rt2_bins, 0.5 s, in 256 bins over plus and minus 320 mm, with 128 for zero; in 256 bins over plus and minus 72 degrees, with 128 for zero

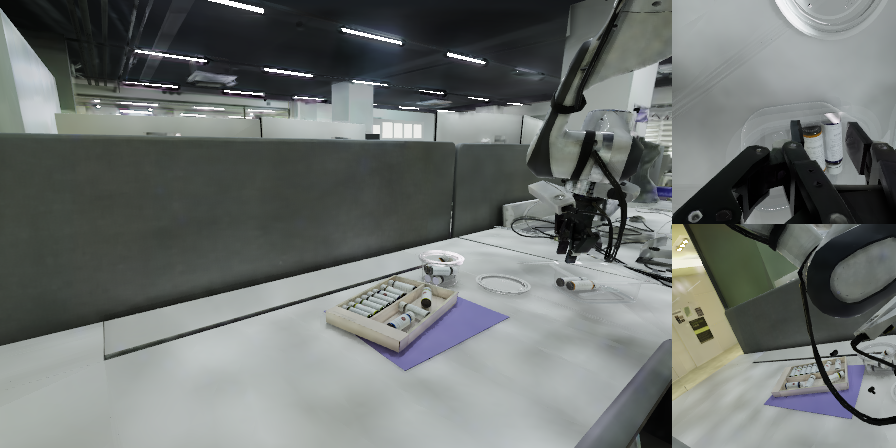R 463 -406 109, 19 -16 -97, 74 -62 24, 32. Camera 149 525 361, 80 -57 -21, -58 -81 -1

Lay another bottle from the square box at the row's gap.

0 116 109 121 126 125 138 156
